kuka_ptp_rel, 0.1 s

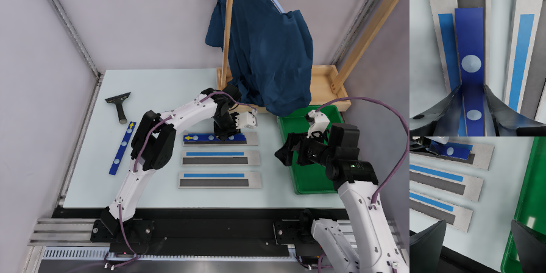R joints -5 45 38 -36 -27 -2, 226 -247 171, 69 40 -60, 28 -91 -29, 88. L joints -42 137 117 -55 16 46, 359 -48 44, -1 -38 -93, -100 0 1, 26. Camera -126 11 858, 51 2 -86, 1 -100 -2

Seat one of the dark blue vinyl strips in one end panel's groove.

R: GRIP(88.0)
L: PTP_REL {A1 -0.17, A2 0.12, A3 -0.29, A4 0.53, A5 -0.05, A6 -0.17}
L: GRIP(0.0)
